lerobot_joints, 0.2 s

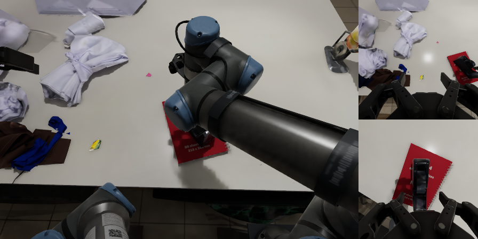R joints -45 -98 -108 -65 90 5, 453 -41 161, 0 0 -100, 63 -78 0, 88. L joints -44 -54 -111 -84 71 40, 377 373 420, 47 0 -88, 1 -100 0, 87. Camera 87 4 744, 47 1 -88, 2 -100 0
{"right_j1.pos": -44.7, "right_j2.pos": -97.8, "right_j3.pos": -107.9, "right_j4.pos": -64.6, "right_j5.pos": 90.1, "right_j6.pos": 5.3, "right_grip.pos": 100, "left_j1.pos": -44.4, "left_j2.pos": -54.4, "left_j3.pos": -111.0, "left_j4.pos": -83.8, "left_j5.pos": 70.7, "left_j6.pos": 40.4, "left_grip.pos": 99}

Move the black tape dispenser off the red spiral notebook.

{"right_j1.pos": -44.7, "right_j2.pos": -98.8, "right_j3.pos": -108.9, "right_j4.pos": -62.6, "right_j5.pos": 90.1, "right_j6.pos": 6.3, "right_grip.pos": 100, "left_j1.pos": -44.4, "left_j2.pos": -54.4, "left_j3.pos": -111.0, "left_j4.pos": -83.8, "left_j5.pos": 70.7, "left_j6.pos": 40.4, "left_grip.pos": 100}
